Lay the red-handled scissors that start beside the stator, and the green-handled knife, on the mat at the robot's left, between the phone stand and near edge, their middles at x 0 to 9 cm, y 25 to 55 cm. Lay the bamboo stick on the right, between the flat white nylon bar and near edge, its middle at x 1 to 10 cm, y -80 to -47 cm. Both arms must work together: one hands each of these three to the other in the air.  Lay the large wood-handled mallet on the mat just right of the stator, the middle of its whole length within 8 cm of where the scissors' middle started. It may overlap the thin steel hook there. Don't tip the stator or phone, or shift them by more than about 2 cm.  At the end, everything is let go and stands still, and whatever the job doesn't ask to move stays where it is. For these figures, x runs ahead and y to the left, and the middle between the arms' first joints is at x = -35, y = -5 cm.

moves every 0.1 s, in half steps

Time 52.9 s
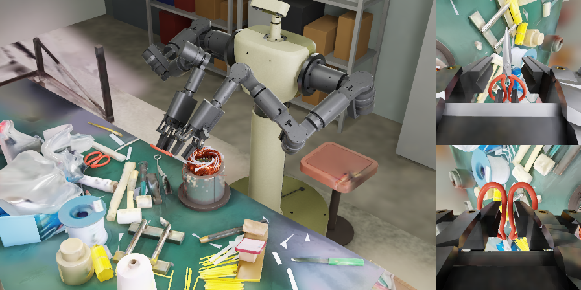C534 R452746604457574447557567548019e449715697 L468742590442575468443434451042e565719586

R511486506
R508492503
Re504508499
hold
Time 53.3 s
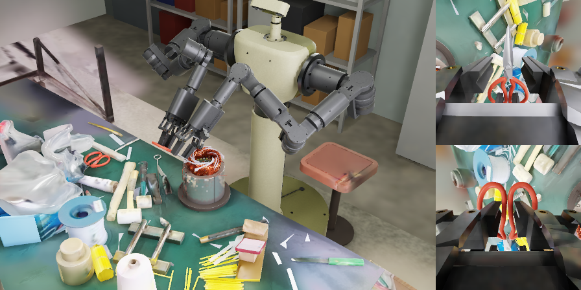C534 R453744605457573447557567547019e450714696 L468742590442575468443434451042e565719586

hold
L500500500500500500460
L500500500500500500460
L500500500500500500470
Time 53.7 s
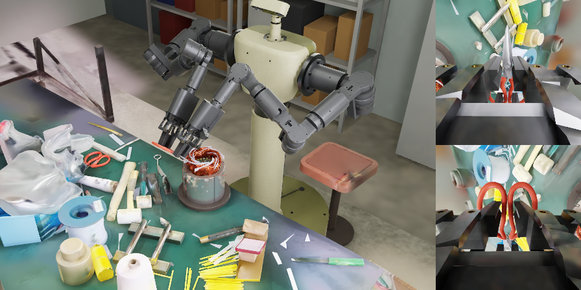C534 R453744605457573447557567547019e450714696 L468742590442575468443434451014e565719586

L500500500500500500486
L500500500500500500486
L500500500500500500486
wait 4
R500500500500500500514
R500500500500500500513
R500498500500500500512
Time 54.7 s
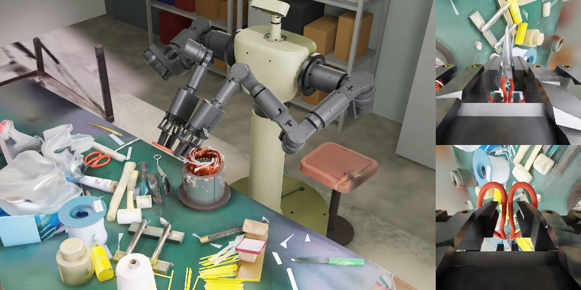C534 R453744605457573447557567547026e450714696 L468742590442575468443434451014e565719586

hold
R503492506
R508486512
R511482512e507504496
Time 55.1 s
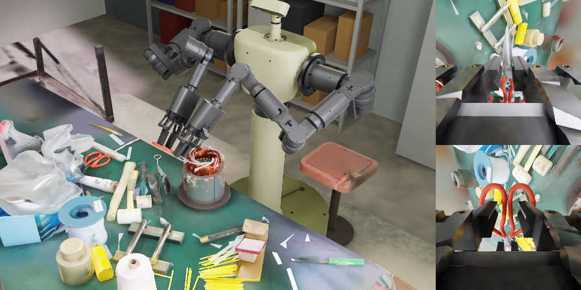C534 R454742606457573447557567547030e450714696 L468742590442575468443434451014e565719586

R509480513e510504496
R505480512500500500508
R501480513500500500508
R499478511500500500515
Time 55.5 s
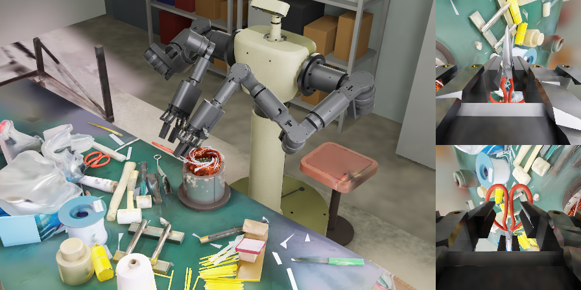C534 R455738609457573447557567547035e452713696 L468742590442575468443434451014e565719586

R495478510500500500511
R497488505500500500507
hold
hold
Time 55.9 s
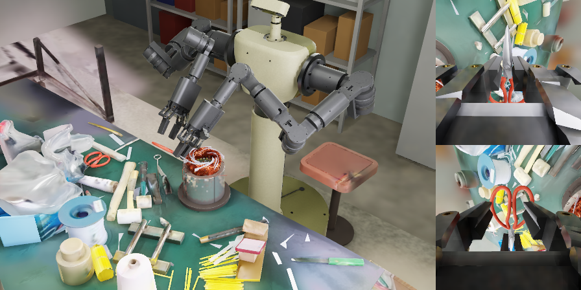C534 R455735610457573447557567547044e451712696 L468742590442575468443434451014e566719586

hold
L513512488503500497490e507506493
L550544457511494488490e528524475
L599582422522488477490e555544453
L647608400533486471490e585562439
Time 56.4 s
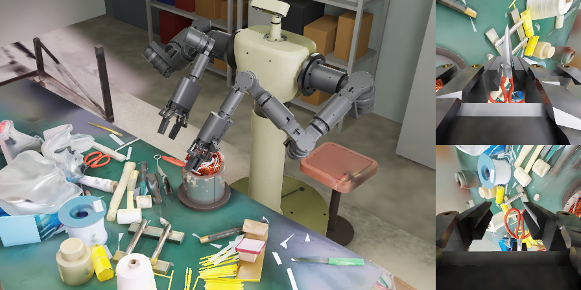C534 R455735610457573447557567547044e451712696 L478749581449581472440443444014e571723581

L691620393537486467490e614574432
L723616401540486467490e637574436
L745600417537488469490e653568449
L754576433531492475490e661556463
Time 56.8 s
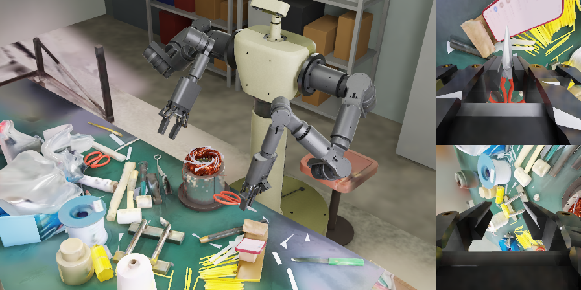C534 R455735610457573447557567547044e451712696 L530775559474596496436480426014e602739567

L746552454525494477490e657540477
L724530471518496478490e642520488
L686514486511500482490e618508496
L643502492506502489490e591502502
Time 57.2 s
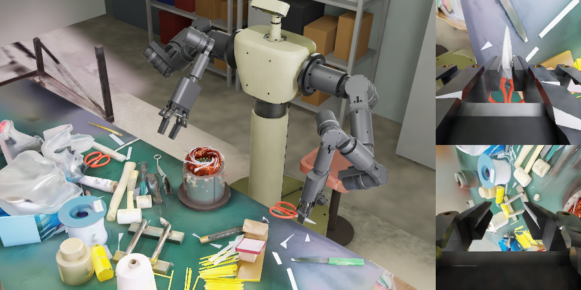C534 R455735610457573447557567547044e451712696 L571780553487599507435497424014e629744565

L582498499503502495490e551500503
L531498499e518498500
L506500500
hold
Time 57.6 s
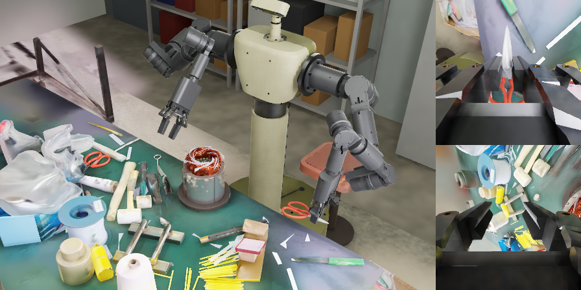C534 R455735610457573447557567547044e451712696 L582780553489599509435500424014e636744565

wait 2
R489512497500504494500e494508503
R461550489503512476500e482528510
R427600485505524455500e469552520
R401646492507536440500e463570528
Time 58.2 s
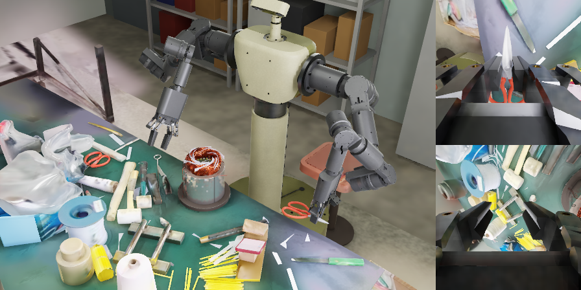C534 R447746608466581452572555543044e448717698 L582780553489599509435500424014e636744565

R388676507508544434500e461580535
R385692525508548437500e462580542
R402686540507548442500e469572544
R425654546505540455500e477558537
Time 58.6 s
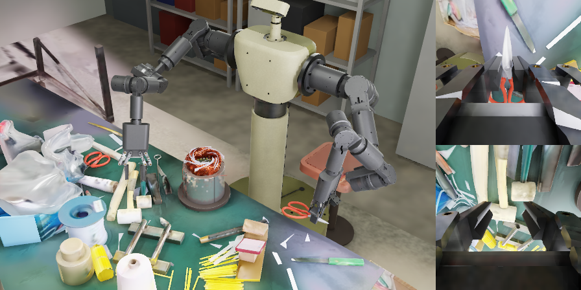C534 R421789613496593464599509511044e440734706 L582780553489599509435500424014e636744565

R454596533504526475500e486536526
R484538515503510492500e495512510
R499506501
hold
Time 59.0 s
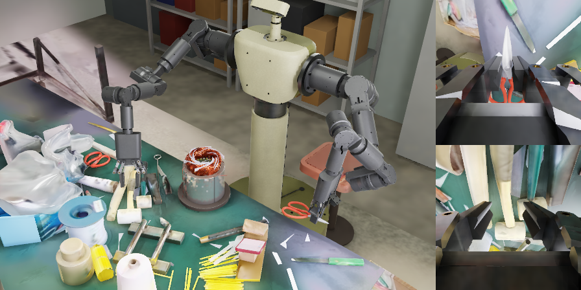C534 R417798617500594466600501503044e438738709 L582780553489599509435500424014e636744565

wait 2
R500508503499498499500 L500512500
R501518507499494499500 L500522500
R501522507500494500500 L501526501503498500490
R498522507500494500500 L501528501e521506505
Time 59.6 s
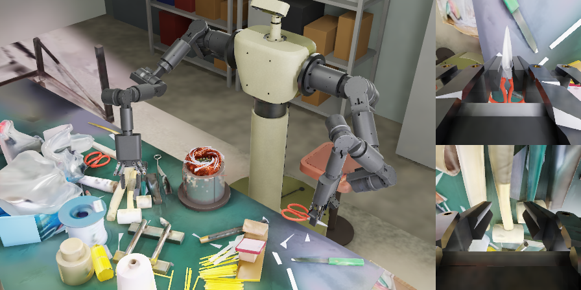C534 R418800617502594465600500507045e438740710 L582784554489599510435500424014e637746566

R500520506 L500528500e524506506
R500518506 L501528501501500501490
R500516503 L501528501
R500516500500498500500e510510496 L503526500
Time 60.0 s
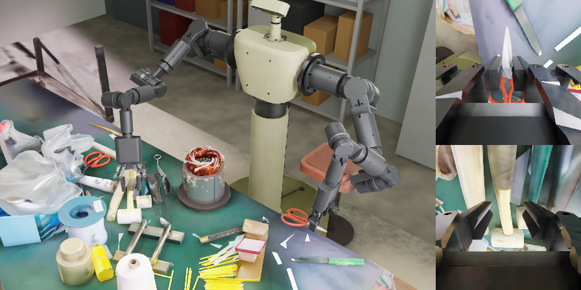C534 R418803618503594465600500508045e438742712 L582789554488599511435501424014e641748568

R500516500e512510495 L501526499501498501490
R501516501 L500528500
R501514501 L501528501
R500514500 L501528501501500501490
